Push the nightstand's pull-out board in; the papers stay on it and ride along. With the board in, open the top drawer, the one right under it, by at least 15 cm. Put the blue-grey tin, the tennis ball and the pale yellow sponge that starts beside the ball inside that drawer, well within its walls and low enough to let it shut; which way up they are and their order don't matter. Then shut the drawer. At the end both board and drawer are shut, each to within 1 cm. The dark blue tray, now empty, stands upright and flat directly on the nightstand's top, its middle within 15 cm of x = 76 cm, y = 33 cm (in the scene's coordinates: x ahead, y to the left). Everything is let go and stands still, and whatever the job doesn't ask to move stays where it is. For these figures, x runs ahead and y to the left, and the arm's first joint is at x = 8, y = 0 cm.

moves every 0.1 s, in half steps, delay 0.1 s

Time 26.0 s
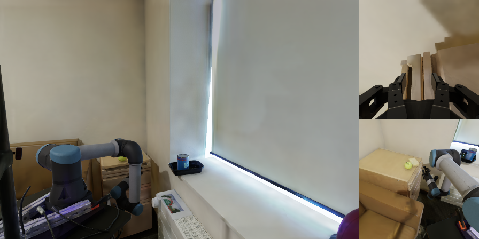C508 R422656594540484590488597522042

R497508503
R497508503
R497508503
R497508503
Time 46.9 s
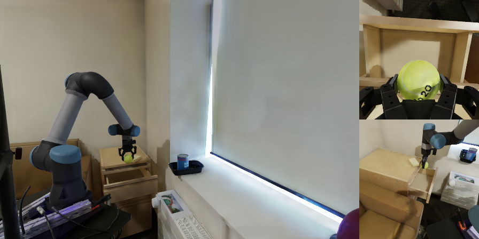C508 R399633576500600500413500450061

R487700507500508500490
R481712493500508500490
R476706482500508500490
R474696475500506500490
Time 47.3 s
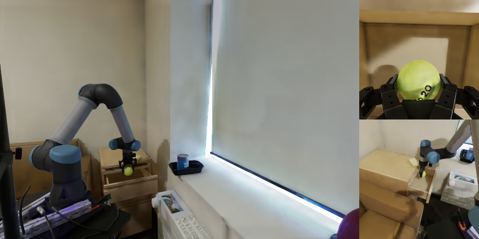C508 R398659577500600500412500453061

R478662474
R484612479
R490568485
R493538490
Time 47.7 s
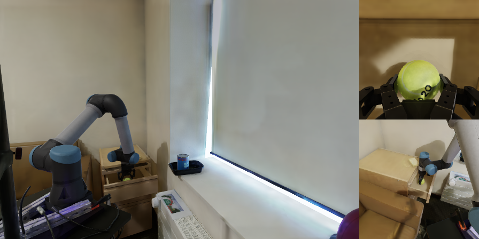C508 R395676575500600500411500455061

R496520493
R499512496
R499508496
R499504499
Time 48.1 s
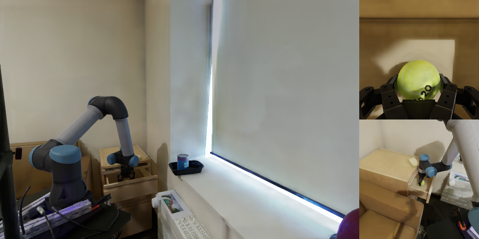C508 R395679574500600500411500455061

hold
hold
hold
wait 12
R500500500500502500518
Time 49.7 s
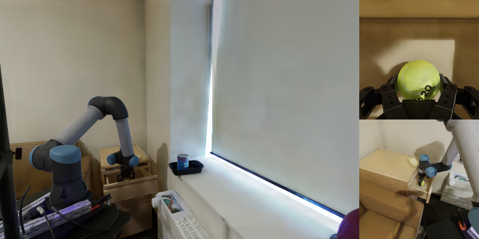C508 R395679574500600500411500455061

R500500500500502500518
R500500500500502500518
R500500500500500500518
R501500499500500500517
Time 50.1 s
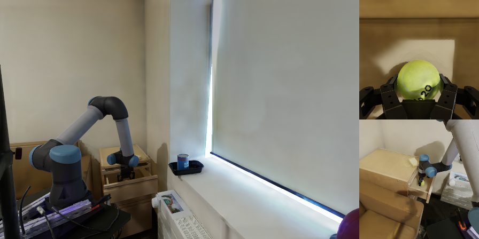C508 R395679574500600500410500456076

hold
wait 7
R500470500
R500440500
R500398500
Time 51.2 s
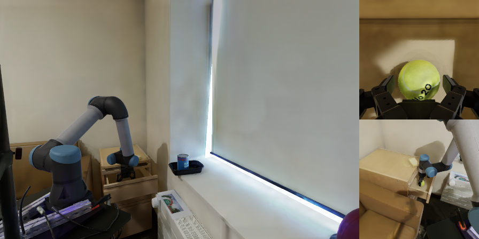C508 R395677574500600500411500455078

R499366499
R500344503500502500500
R500330506500504500500
R503330523500516500500
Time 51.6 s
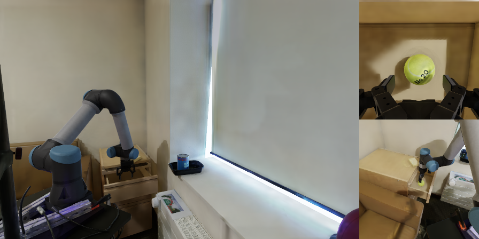C508 R395661574500600500410500456078

R506332539500526500500
R510354559499538501500
R513374579500548500500
R514396592500554500500
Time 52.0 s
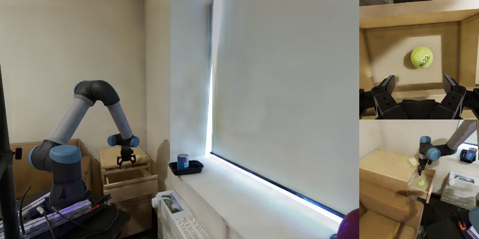C508 R396642579500600500406500466078

R516412599500558500500
R518422603500560500504
R519428604500562500500
R518432606500562500506
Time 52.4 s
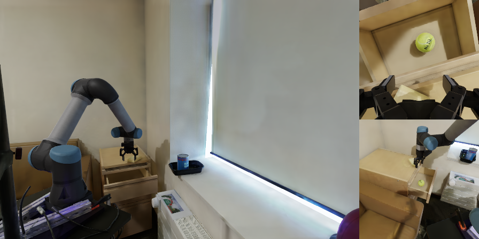C508 R399631591500600500400500490078

R518436606500562500506
R516442596500558500500
R514448589499554501500
R511460572499544501500
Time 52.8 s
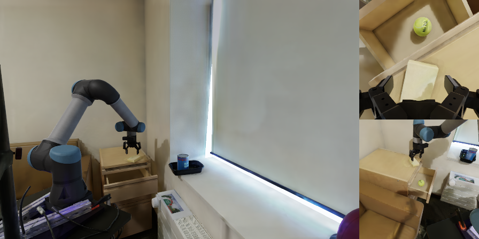C508 R401624602500600501401500512084

R507468559499536501500
R502482541499524501500
R500490525499516501500
R497498514499508501500
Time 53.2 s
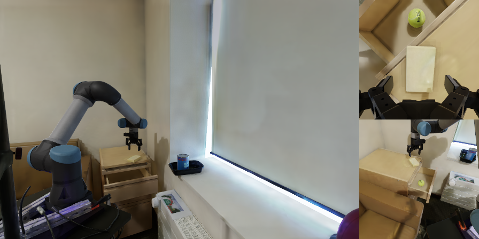C508 R403618610500600501404500529084

R496502507
R496506504
R494506503
R496508501
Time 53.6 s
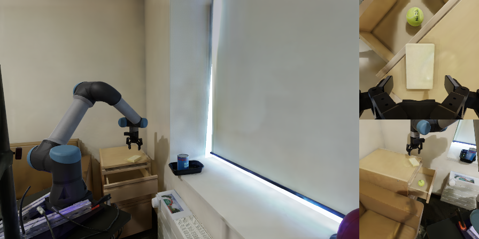C508 R403618611500600501405499531084

R496506501
R497504500
hold
hold
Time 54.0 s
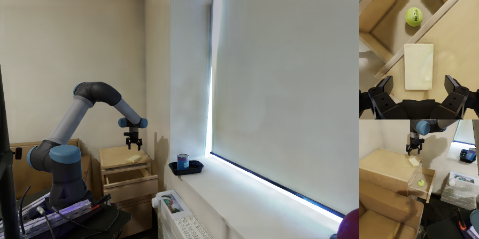C508 R402619611499600500405499531084

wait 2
R503510500
R503522500
R503534500
R501544499
R501548499
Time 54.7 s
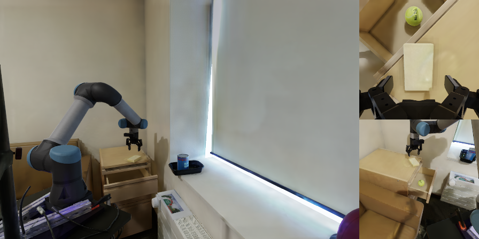C508 R402621611499600500405499531084

R501548499500502500500
R501548499
R501550499
R501550499
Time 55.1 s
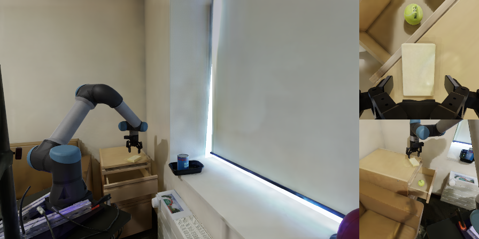C508 R402627611499600501405499531084

R500552497
R500552497
R500550497
R500544497
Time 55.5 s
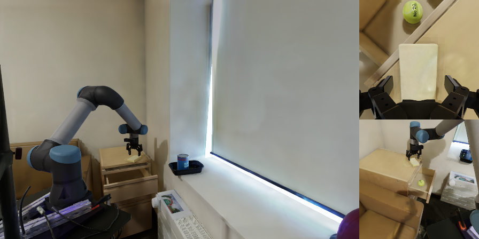C508 R402633611499600501405499531084

R500538497
R500530497
R500522497
R500516497500502500460
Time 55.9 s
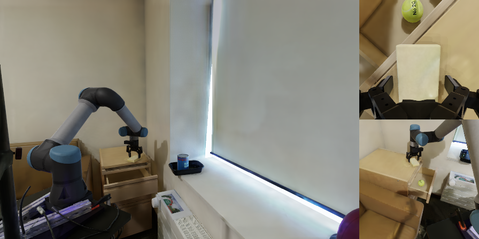C508 R402637611499600501405499531084

R500510497500502500460
R500506497500502500460
R500504497
R500504497500500500460
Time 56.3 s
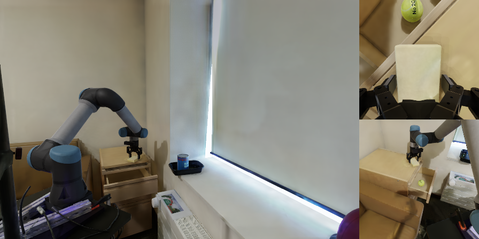C508 R402638611499600501405499532066

R500504497500500500460
R501502499499500499460
R501502499499500499460
R501502499499500499460
